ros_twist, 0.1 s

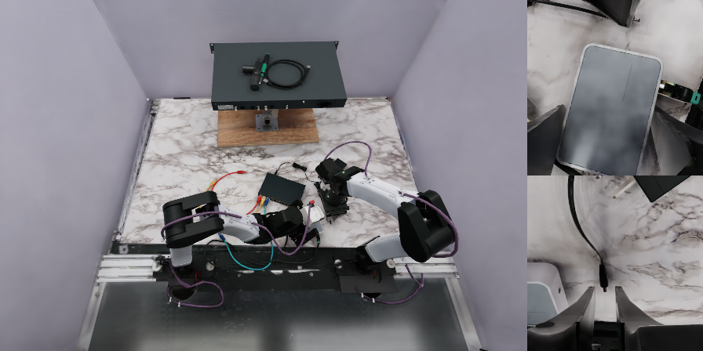R 165 -210 30, 7 0 -100, 18 -98 1, 18. L 134 -113 26, 34 -77 -54, -92 -39 -2, 79. Camera -171 38 933, 49 -1 -87, -1 -100 0

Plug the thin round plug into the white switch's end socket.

right_twist: {linear: {x: 0.003, y: 0.002, z: -0.026}, angular: {x: 0.02, y: 0.04, z: 0.02}}
right_gripper: {position: 0.018}
left_twist: {linear: {x: -0.002, y: 0.000, z: -0.017}, angular: {x: 0.01, y: -0.01, z: -0.04}}
left_gripper: {position: 0.058}
